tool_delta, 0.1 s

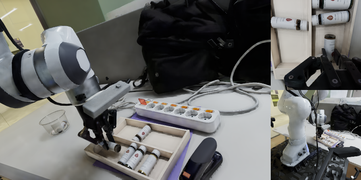R -184 309 413, 0 100 -1, -62 0 -79, 23. Camera 351, -11 37 92, 95 30 0

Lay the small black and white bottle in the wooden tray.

R499500506500500500477
